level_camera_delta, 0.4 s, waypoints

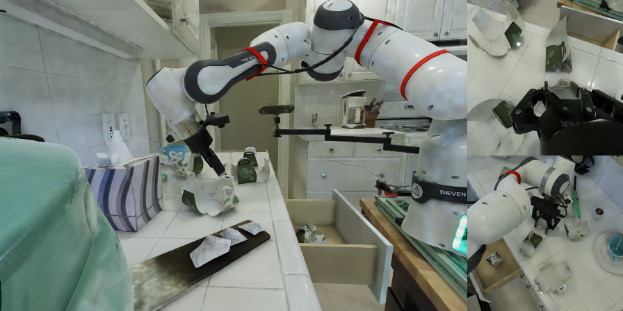R -39 213 683, 47 86 20, 33 4 -94, 61. Camera 450, -1 21 98, 100 2 0

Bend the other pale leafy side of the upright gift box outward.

R511503497497500495486
